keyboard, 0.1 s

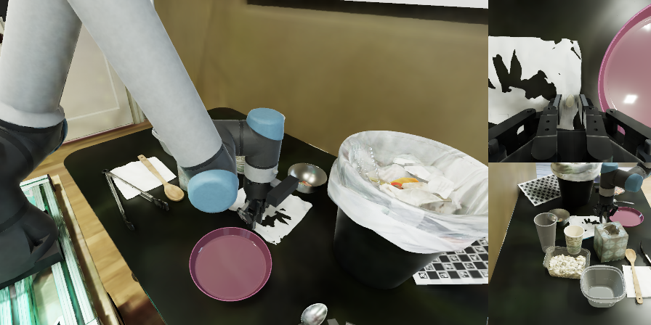R 52 499 454, -1 100 -1, -65 -1 -76, 22. Camera 528, 3 57 82, 100 -5 0

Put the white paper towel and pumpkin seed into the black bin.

> f1 x1
